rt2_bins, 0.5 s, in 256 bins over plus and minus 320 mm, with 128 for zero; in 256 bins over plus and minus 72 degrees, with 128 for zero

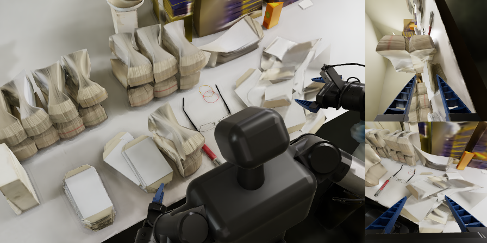R 236 -409 180, 74 32 -59, 37 -93 -4, 101. L 206 165 63, 73 -66 -19, -14 13 -98, 51. Camera -317 385 1667, 39 -23 -89, -50 -87 0

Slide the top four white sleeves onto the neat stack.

0 128 128 128 128 128 128 0 136 122 126 128 128 128 128
